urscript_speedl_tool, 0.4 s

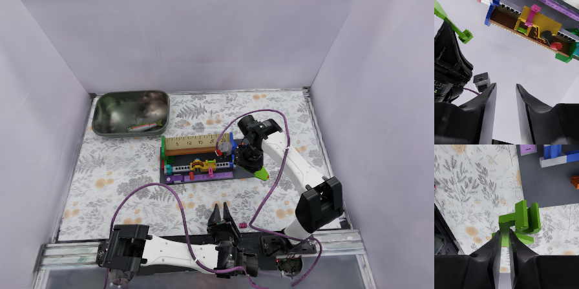R 132 817 343, -23 97 -7, 11 10 99, 11. L 21 796 192, 7 50 86, -91 40 -15, 25. Camera 966, 1 88 48, 100 -1 0

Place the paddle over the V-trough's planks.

speedl(in_tool([0.072, -0.040, 0.028, 0.29, 0.41, 0.46]), a=5) # right
rq_move(255) # right
speedl(in_tool([0.003, 0.004, 0.004, -0.01, 0.00, 0.01]), a=5) # left
rq_move(185) # left
